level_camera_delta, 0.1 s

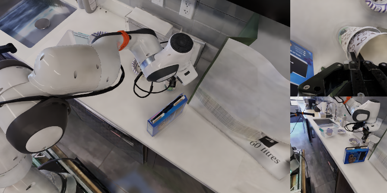R 130 798 502, 6 97 25, 17 -25 95, 6. Camera 949, 1 89 45, 100 -1 0

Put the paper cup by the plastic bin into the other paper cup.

R499508498501500498518
